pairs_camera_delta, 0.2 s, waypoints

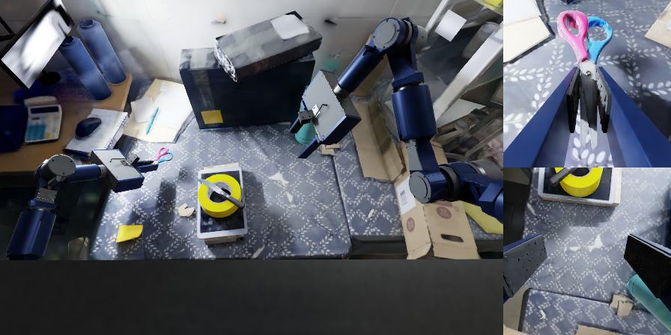R 131 -71 655, -38 55 74, -19 -83 52, 81. L -353 -7 852, 49 -10 87, 72 61 -33, 14. Base. Head 0 57. Camera 776, 0 -54 -84

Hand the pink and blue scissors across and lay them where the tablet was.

R: position x=+0 y=+0 z=+0 rotation rx=+0.2 ry=+0.0 rz=+0.0 grip=+1 | L: position x=+0 y=+1 z=+3 rotation rx=-0.2 ry=+0.0 rz=+0.0 grip=-14 | head pan=+0.0 tilt=-0.1
